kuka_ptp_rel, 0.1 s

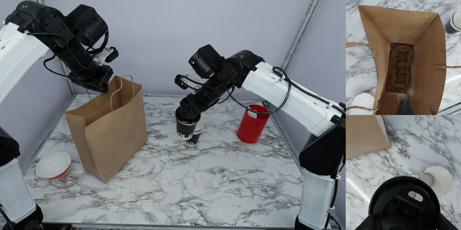R joints 47 112 122 -71 1 2, 316 -59 268, 35 35 -87, 71 -70 0, 70. L joints -34 101 133 -96 -5 -11, 298 210 351, 42 -17 -89, -37 -93 0, 2. Camera -180 11 682, 75 -2 -66, 1 -100 4

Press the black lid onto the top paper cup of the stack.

R: PTP_REL {A1 1.03, A2 -0.38, A3 -1.24, A4 0.54, A5 0.13, A6 0.28}
R: GRIP(66.4)
L: GRIP(3.0)
